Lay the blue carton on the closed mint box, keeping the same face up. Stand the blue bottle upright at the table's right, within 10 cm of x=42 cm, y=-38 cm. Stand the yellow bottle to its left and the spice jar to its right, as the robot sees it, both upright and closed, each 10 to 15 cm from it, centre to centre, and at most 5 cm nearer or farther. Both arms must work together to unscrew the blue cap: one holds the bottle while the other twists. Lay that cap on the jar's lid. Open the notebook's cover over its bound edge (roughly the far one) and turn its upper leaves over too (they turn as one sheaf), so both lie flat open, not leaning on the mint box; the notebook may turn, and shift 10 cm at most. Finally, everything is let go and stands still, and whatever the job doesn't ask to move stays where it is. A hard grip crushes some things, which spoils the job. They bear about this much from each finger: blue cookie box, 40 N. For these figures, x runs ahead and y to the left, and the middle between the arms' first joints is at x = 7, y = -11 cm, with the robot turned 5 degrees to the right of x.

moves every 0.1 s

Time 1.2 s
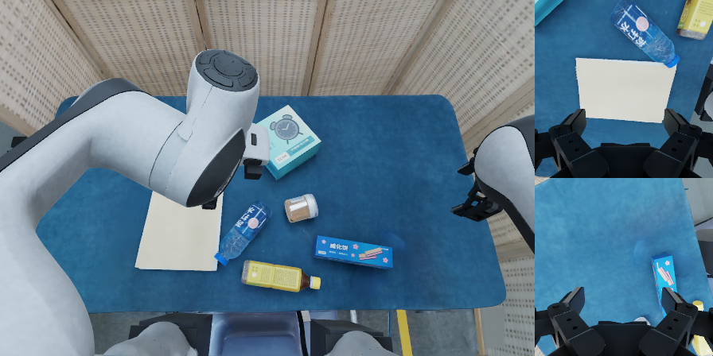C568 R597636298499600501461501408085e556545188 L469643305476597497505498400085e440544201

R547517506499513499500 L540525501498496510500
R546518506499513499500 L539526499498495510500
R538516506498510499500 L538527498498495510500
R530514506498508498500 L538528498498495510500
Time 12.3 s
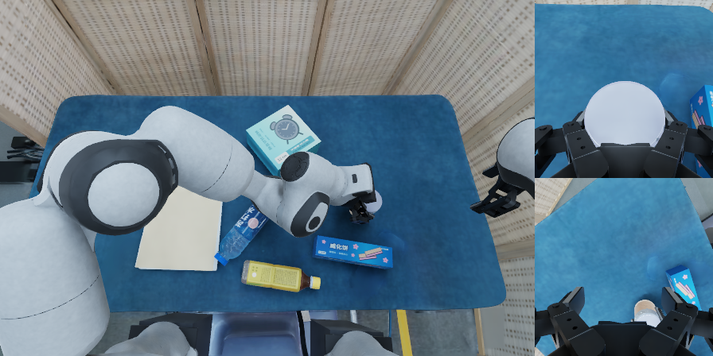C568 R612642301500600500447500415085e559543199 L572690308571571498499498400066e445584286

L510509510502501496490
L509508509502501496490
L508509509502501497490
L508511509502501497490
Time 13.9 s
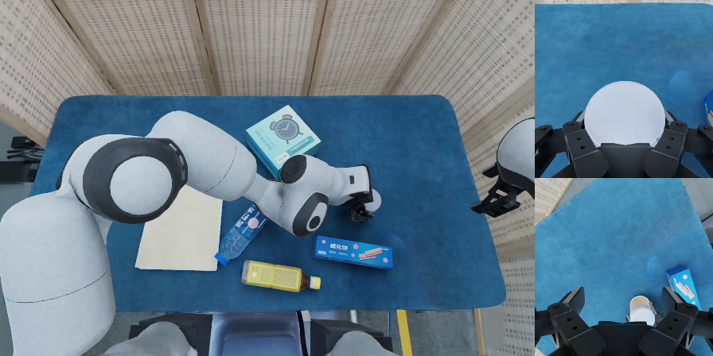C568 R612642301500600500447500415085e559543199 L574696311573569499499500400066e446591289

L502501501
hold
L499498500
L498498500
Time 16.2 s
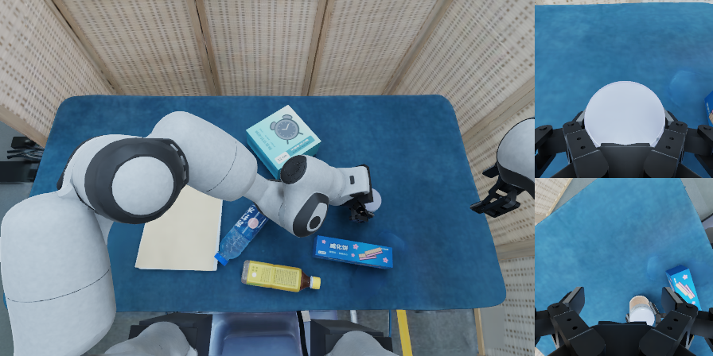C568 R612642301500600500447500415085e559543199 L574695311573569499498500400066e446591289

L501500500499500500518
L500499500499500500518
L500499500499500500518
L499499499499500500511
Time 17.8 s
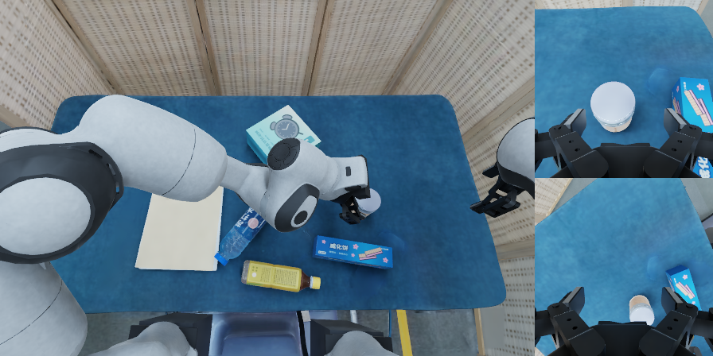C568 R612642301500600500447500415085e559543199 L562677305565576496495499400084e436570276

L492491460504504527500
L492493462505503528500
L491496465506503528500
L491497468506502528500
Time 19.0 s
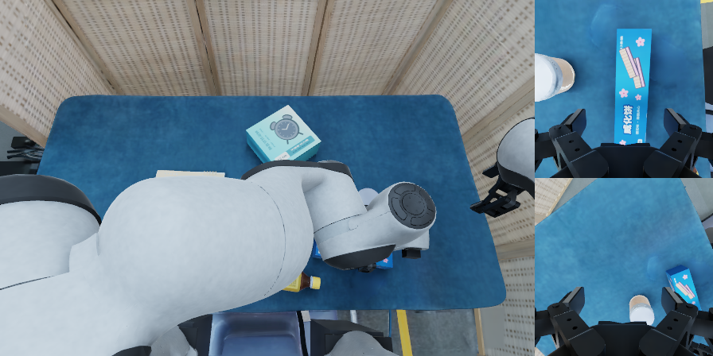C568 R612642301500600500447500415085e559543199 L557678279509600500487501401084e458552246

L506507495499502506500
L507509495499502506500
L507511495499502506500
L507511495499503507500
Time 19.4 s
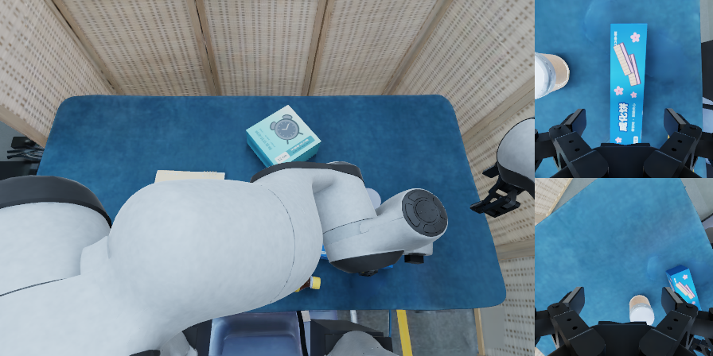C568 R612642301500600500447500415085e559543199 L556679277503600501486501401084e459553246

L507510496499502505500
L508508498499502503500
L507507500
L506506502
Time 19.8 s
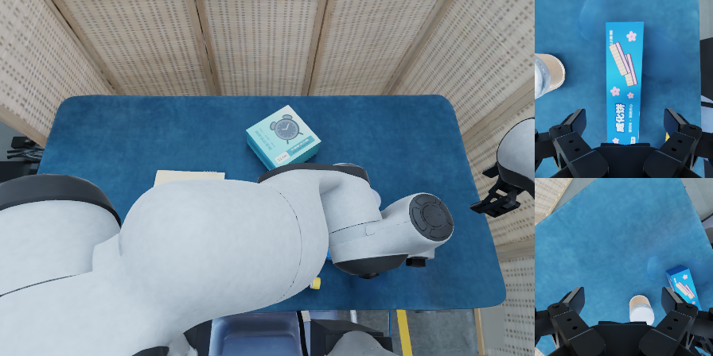C568 R612642301500600500447500415085e559543199 L556680276501600501486501401084e460554247

L507505502
L507505501
L507505500
L505504499
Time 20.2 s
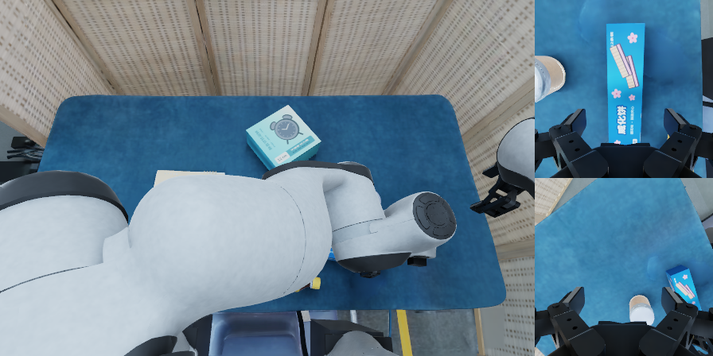C568 R612642301500600500447500415085e559543199 L558681277500600500485500401084e461555248

L503503500
hold
hold
L499498500
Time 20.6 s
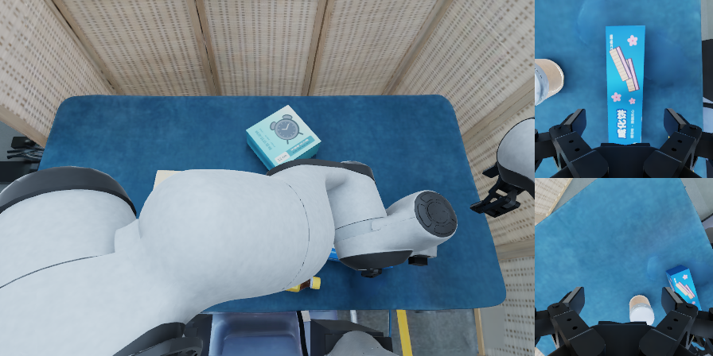C568 R612642301500600500447500415085e559543199 L558681277500600499484500401084e462556249

L499498500
L498498499
L498498499
L498498499
L498498500
L498498500
L498498500
L498498499
L498499499
L498500499
L498500498
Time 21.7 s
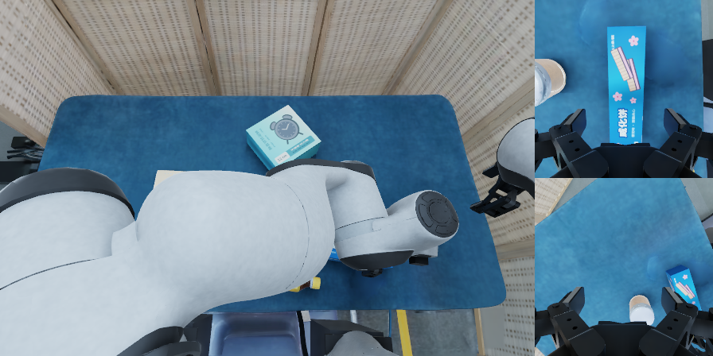C568 R612642301500600500447500415085e559543199 L558681277500600500484500401084e462555249

L498501498
L499501499
hold
hold
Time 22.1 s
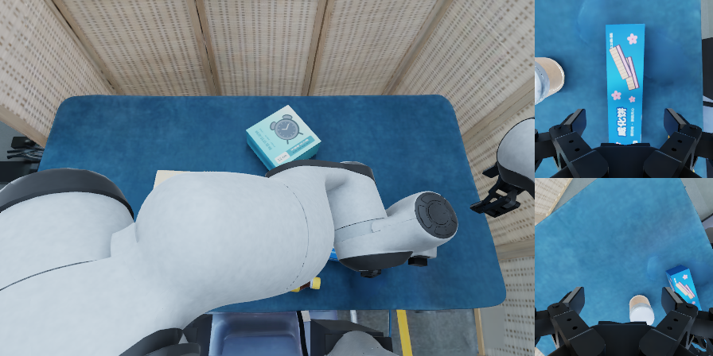C568 R612642301500600500447500415085e559543199 L558681277500600500484500401084e462555249

hold
L501504500
L501508500
L500519500
L501529500
L503538501
L505541501
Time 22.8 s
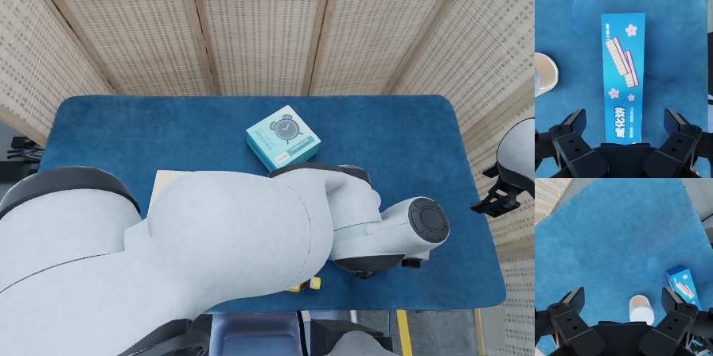C568 R612642301500600500447500415085e559543199 L556687276498600501484500401084e463557250

L507536501
L508532501
L508527502
L509524502
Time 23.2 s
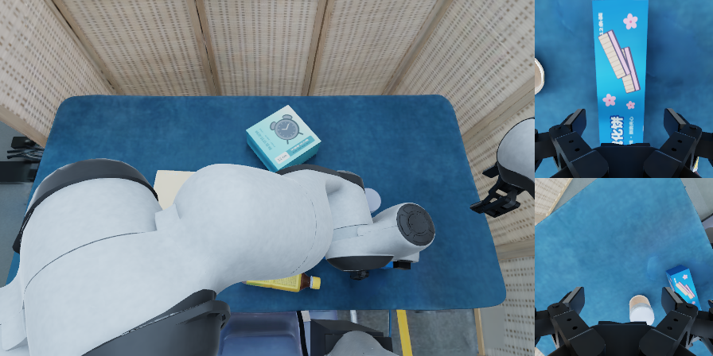C568 R612642301500600500447500415085e559543199 L555694276498600500484500401084e466560254

L509518502
L510516503
L510515503
L510516504
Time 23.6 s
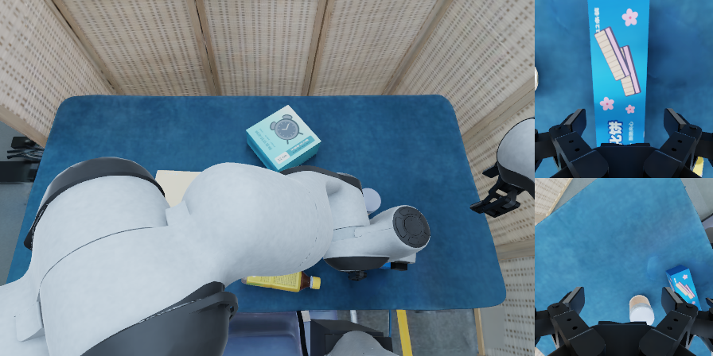C568 R612642301500600500447500415085e559543199 L555697276498600500484500401084e467561255

L510516503
L510516503
L510516503
L511513504
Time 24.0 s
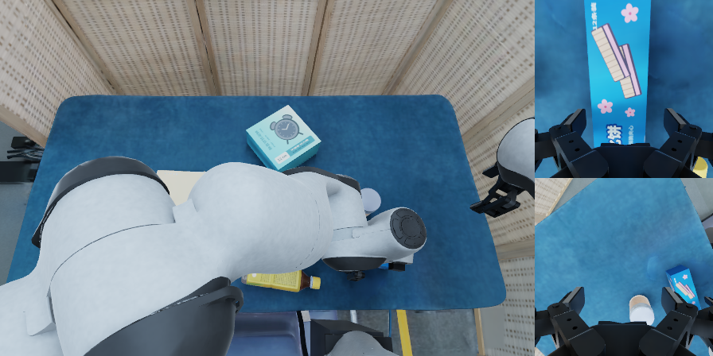C568 R612642301500600500447500415085e559543199 L555699275498600500484500401084e468562256

L511511504
L511510504500500498461
L511509504500500498461
L511509504500500498465
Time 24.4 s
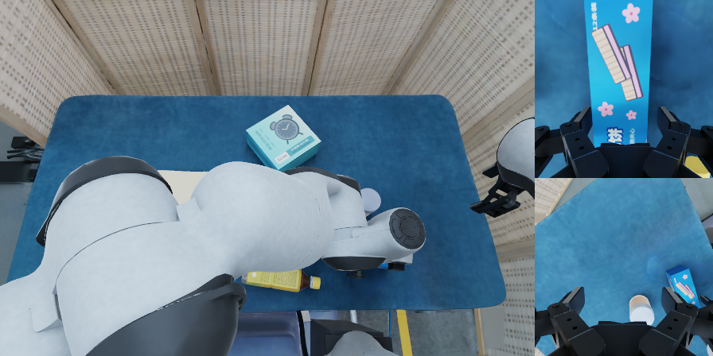C568 R612642301500600500447500415085e559543199 L556700276498600500484500401066e469563256

L510508503500499498475
L507507502499499499484
L504504500499500499494
L501502500
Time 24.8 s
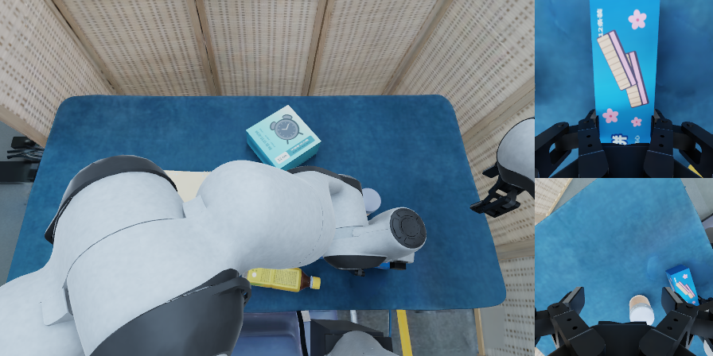C568 R612642301500600500447500415085e559543199 L557701277499600500484500401045e469564257

L501502499
L501502499
L501502499
L501502499
L501502499
L501495500
L501487501
L497475506499502499500
L493463511499504500500
L486457519499507500500
L478454526500509502500
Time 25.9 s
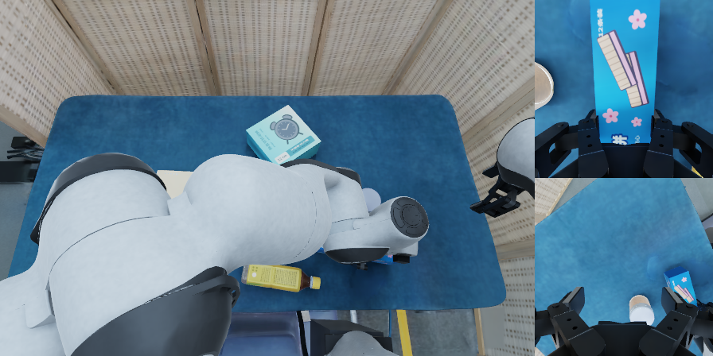C568 R612642301500600500447500415085e559543199 L558695281502600500482500402045e466562257

L472456529500511502500
L470459529500512503500
L469463528499512503500
L468465527499512503500
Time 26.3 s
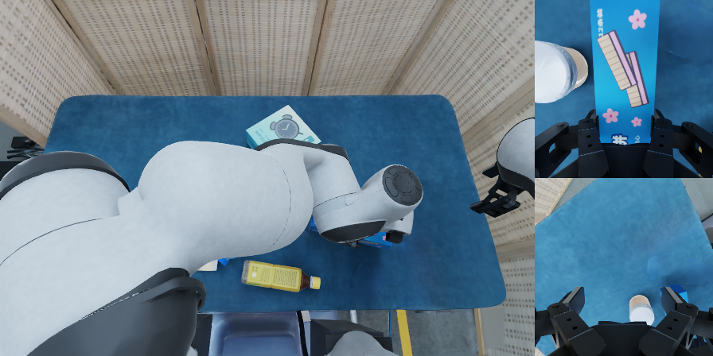C568 R612642301500600500447500415085e559543199 L552686292502600501472502404045e460558255

L469466526499512503500
L470467526499513503500
L470468527498513503500
L471469527498513503500
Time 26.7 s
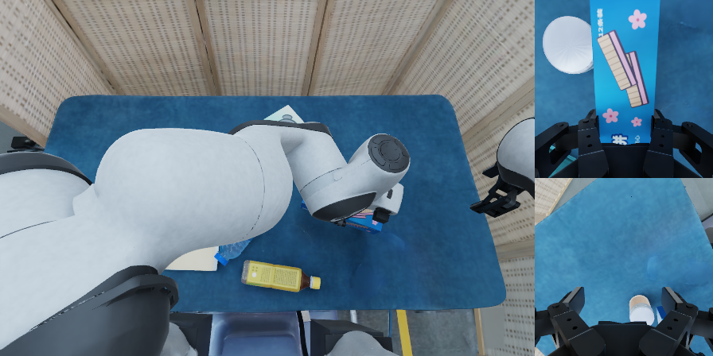C568 R612642301500600500447500415085e559543199 L546679303502600502462502407045e455556254

L471471528498513503500
L471473528498513503500
L472474527498513503500
L472476527497513502500
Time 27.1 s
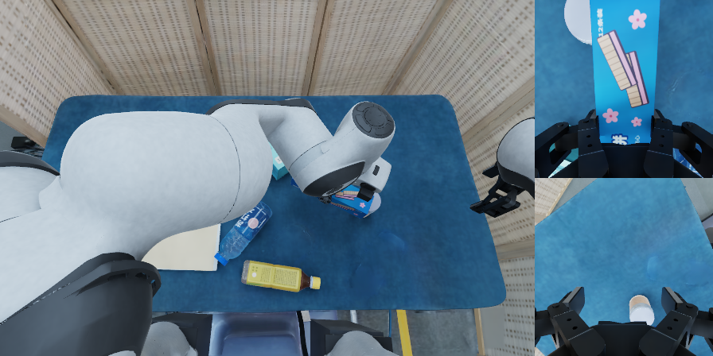C568 R612642301500600500447500415085e559543199 L539674315501600502452503412045e452555255

L472477527497512502500
L472478528497512502500
L473481529497513502500
L474483529497513502500
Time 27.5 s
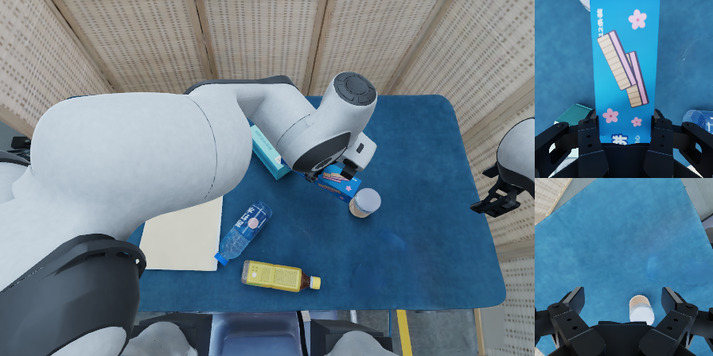C568 R612642301500600500447500415085e559543199 L531670327501600503443503418045e449555256

L475487530497513501500
L476490531496513501500
L476493532496513501500
L476494533496513501500
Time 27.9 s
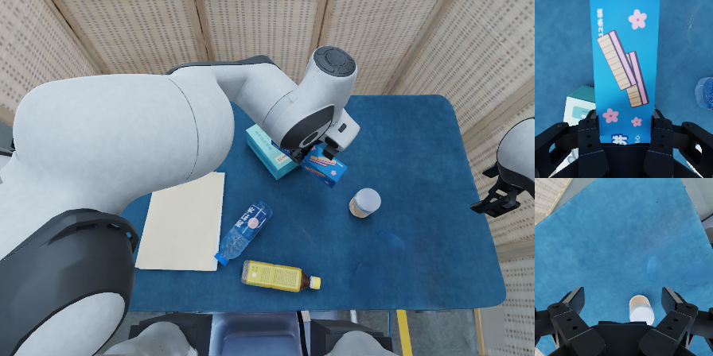C568 R612642301500600500447500415085e559543199 L524668338501600503435503424045e446557260

L477496534497513501500
L477497535497513502500
L477499535497514502500
L478500535497514502500
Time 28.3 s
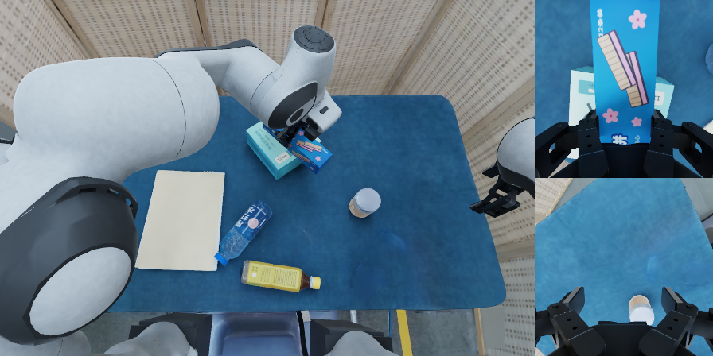C568 R612642301500600500447500415085e559543199 L517669350501600502428502431045e444560265

L485499524497511501500
L487500521498510501500
L488500518498510501500
L490498514498509502500
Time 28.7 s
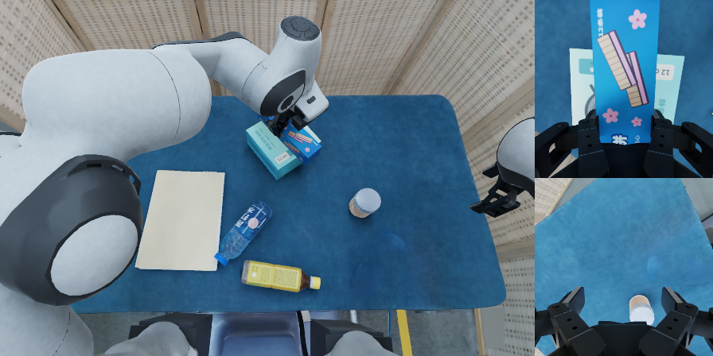C568 R612642301500600500447500415085e559543199 L513672358501600502423502436045e443564270

L491500510498507502500
L493502507498506502500
L495500502498505502500
L496500500498504501500
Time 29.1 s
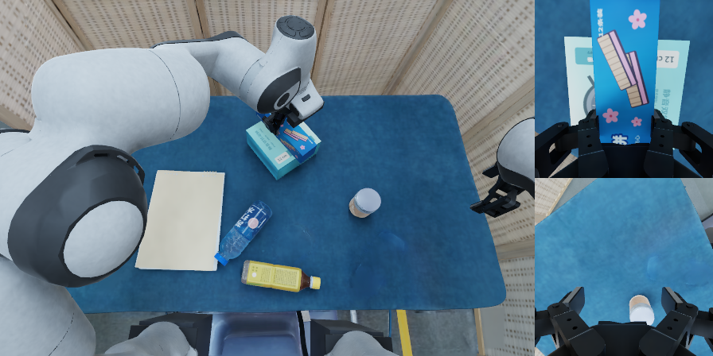C568 R612642301500600500447500415085e559543199 L511675361501600501421501438045e443566272

L498500498498504501500
L498498498498504501500
L498498498499504501500
L499499498499504501500
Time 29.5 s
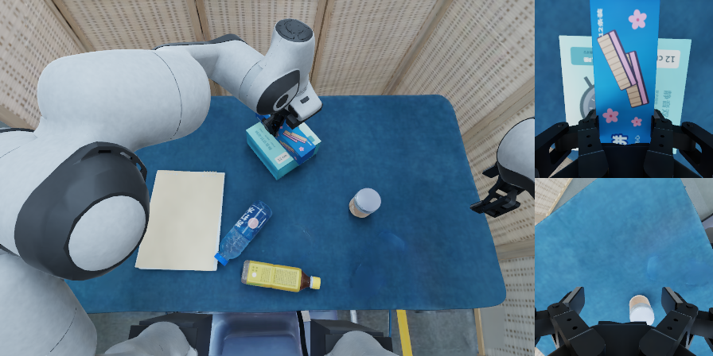C568 R612642301500600500447500415085e559543199 L510677361501600500421501439045e442567274

L499499498499503501500
L500500499500503501500
L500499499500503501500
L500498499500503500500
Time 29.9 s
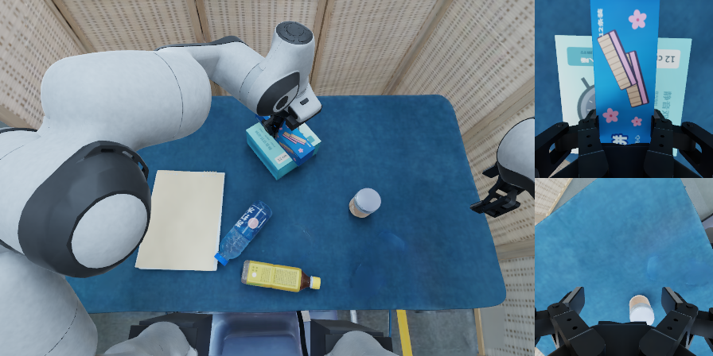C568 R612642301500600500447500415085e559543199 L510678360500600500421500439045e443568274

hold
hold
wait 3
L500498499
L500498499
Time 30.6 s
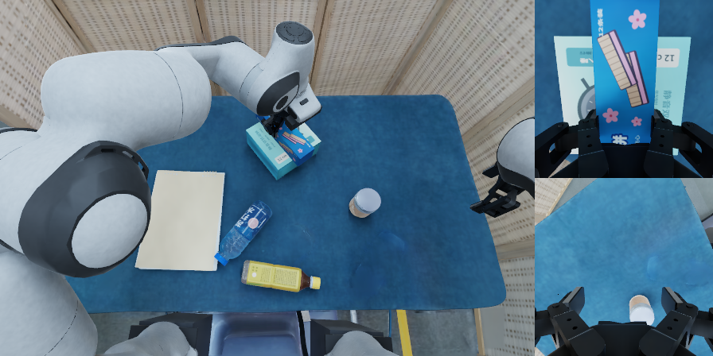C568 R612642301500600500447500415085e559543199 L510678360500600500419500441045e443568274

L500498499
L500498499
L500498499
L500498499
L500498499
L500498499
L500498499
L500498499
L500498499
L500498499
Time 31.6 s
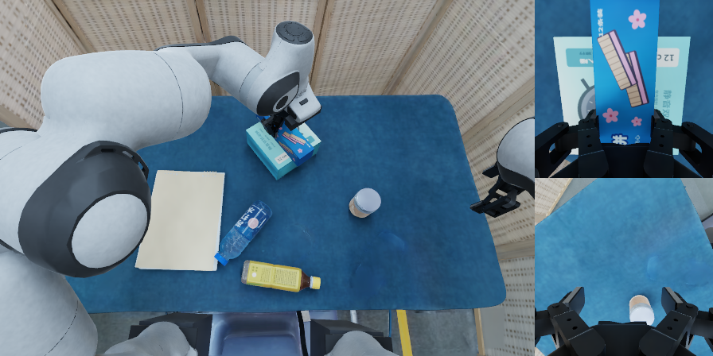C568 R612642301500600500447500415085e559543199 L510678360500600500419500441045e443568274

hold
hold
hold
hold
hold
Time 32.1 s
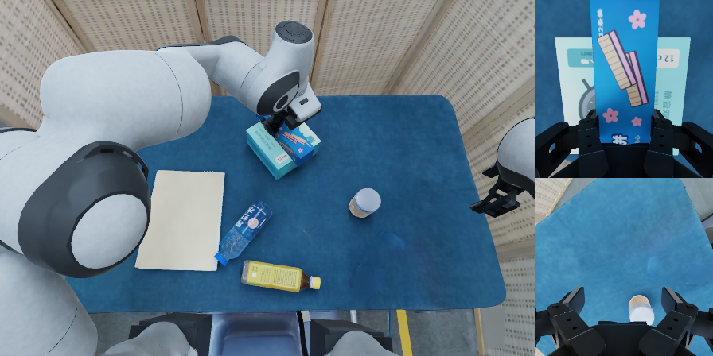C568 R612642301500600500447500415085e559543199 L510678360501600500419500441045e443568274

hold
hold
hold
hold
L499500499500500501539
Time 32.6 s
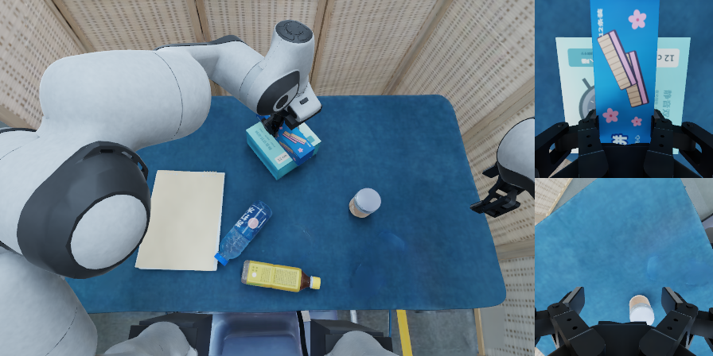C568 R612642301500600500447500415085e559543199 L510678360501600500419500441047e443568274

L499500499500500501539
L499499499500500501536
L499499499500500501527
L499492498499500501517
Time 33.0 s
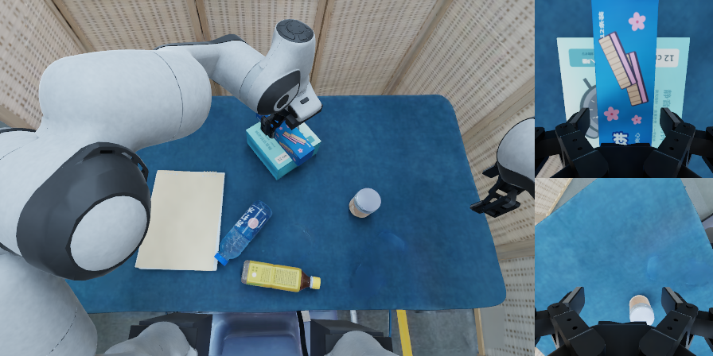C568 R612642301500600500447500415085e559543199 L511677360500600500419500441080e443567273

L499485499499500501508
L499466499
L501449500
L500439497500502499500
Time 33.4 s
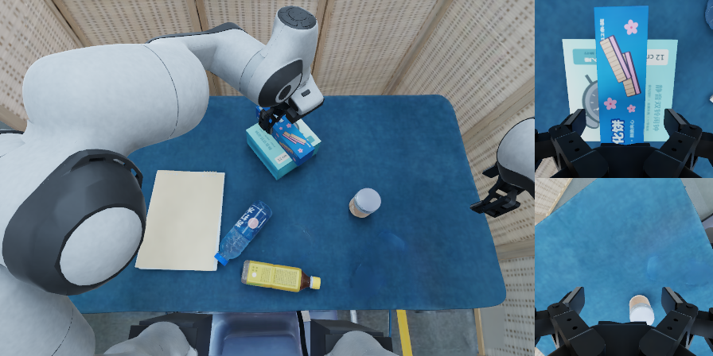C568 R612642301500600500447500415085e559543199 L510668360499600500419499441085e443564270

L499436493501504499500
L494449482501508499500
L489462473501512499500
L483477464501515500500
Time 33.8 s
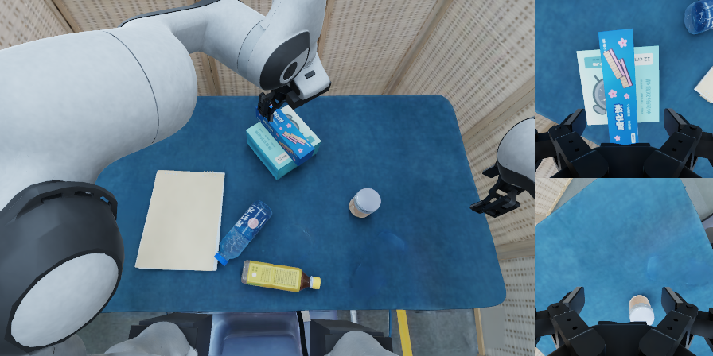C568 R612642301500600500447500415085e559543199 L510651357500600502415501448085e442557261

L479487458501517500500
L477492455502518500500
L477493455504518500500
L476496455505518500500
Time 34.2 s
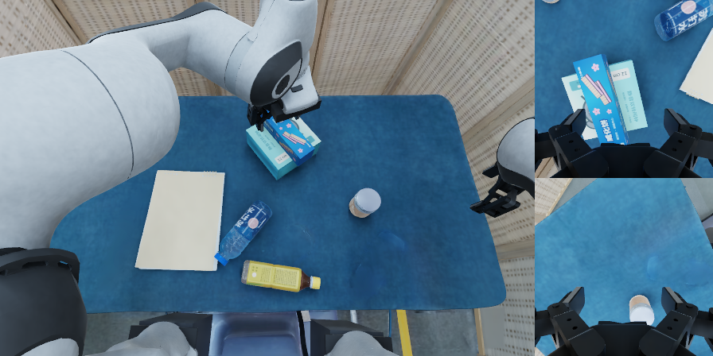C568 R612642301500600500447500415085e559543199 L505647344501600501407501464085e441550248

L476498454506518500500
L475501454506519500500
L475504455506519501500
L474508456507519501500
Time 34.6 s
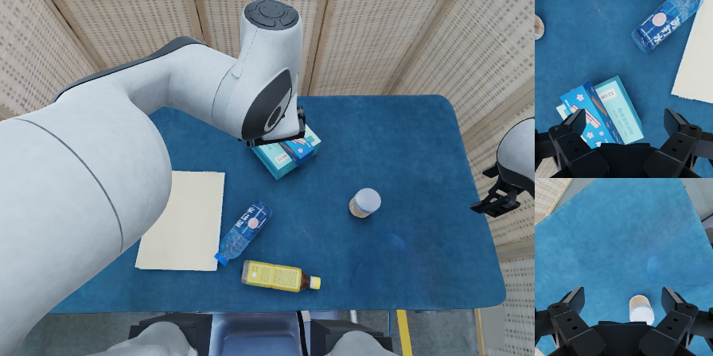C568 R612642301500600500447500415085e559543199 L500646331503600502401503483085e443544231

L474511458507518501500
L474515459507518501500
L474517461507518501500
L476521462507518501500
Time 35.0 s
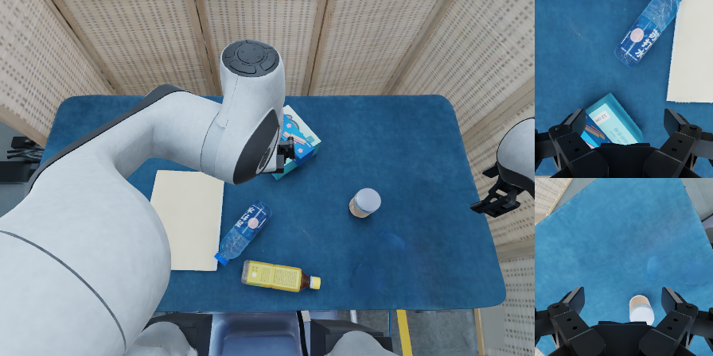C568 R612642301500600500447500415085e559543199 L494650319504600505400504502085e446543215

L478523463507518500500
L479527464507519500500
L479529465507519500500
L480531467506519501500
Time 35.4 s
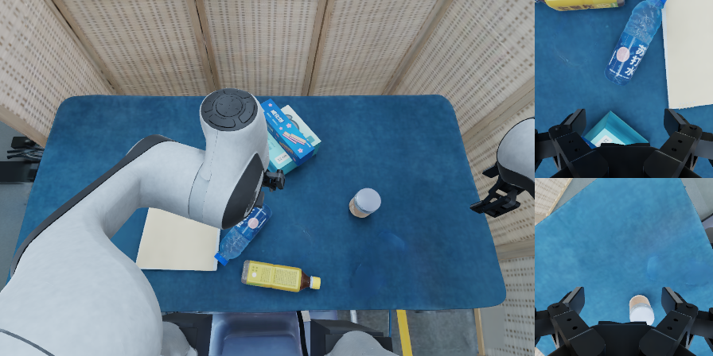C568 R612642301500600500447500415085e559543199 L490657308506600508402504522085e445544204

L481532468506519501500
L482534470506519500500
L483535471506519500500
L483535473505518500500
